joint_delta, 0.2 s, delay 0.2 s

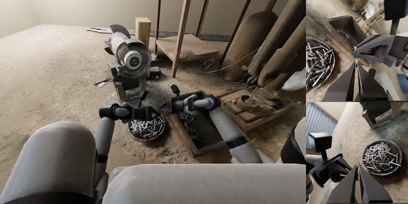R joints 2 20 -14 -117 54 62 -11, 493 25 260, 32 83 -45, 48 -55 -68, 7. L joints 14 19 0 -128 35 72 -33, 463 36 245, 32 -83 -45, -48 -55 68, 6. Torso joints 12. Base. Camera 65 59 748, 69 0 -72, 0 -100 0

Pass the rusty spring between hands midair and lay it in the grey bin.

R500500500501500500499493 L500500500500500500500518 B500500500
